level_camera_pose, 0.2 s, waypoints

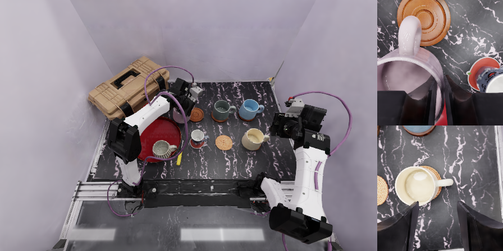R 388 634 355, 7 68 73, 100 1 -10, 51. L -18 715 505, 45 81 37, 70 -6 -71, 7. Camera 852, -2 86 51, 100 3 0
R597659339507568573600501490051 L495679376545581537570494429007

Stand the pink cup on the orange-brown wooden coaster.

R597659339506568573600501490051 L506679381558581512533491406000
